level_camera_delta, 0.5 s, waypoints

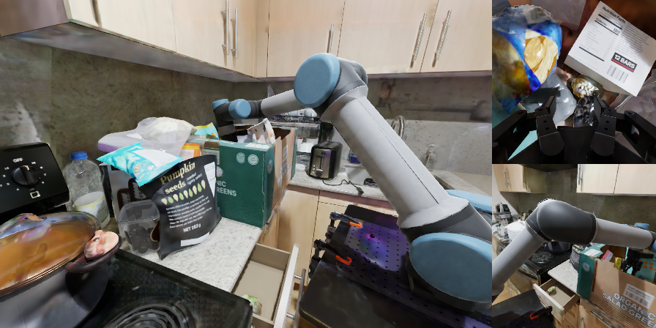R -44 299 893, 24 97 -3, 50 -15 -85, 54. Camera 885, 0 31 95, 100 -1 0

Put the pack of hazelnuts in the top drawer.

R510488480501550475531
